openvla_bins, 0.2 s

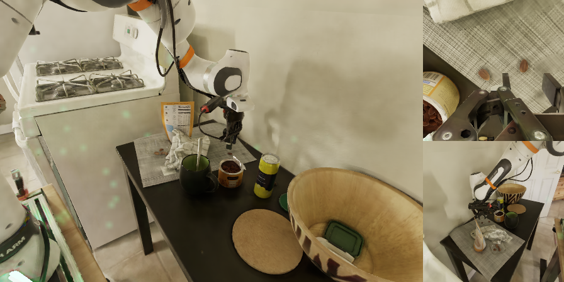R 78 12 853, -2 86 51, 41 -46 79, 44. Camera 519, 5 -84 -53

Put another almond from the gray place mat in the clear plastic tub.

128 134 131 128 128 129 125
